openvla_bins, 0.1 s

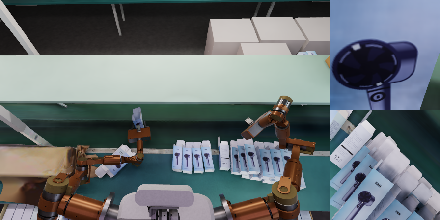R 452 108 1033, 3 30 95, 78 -60 16, 84. L -192 102 1424, -13 -67 73, 99 -15 3, 84. Camera 1311, -2 -55 -83

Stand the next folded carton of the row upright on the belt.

128 128 128 128 128 128 254 134 136 117 124 131 129 255
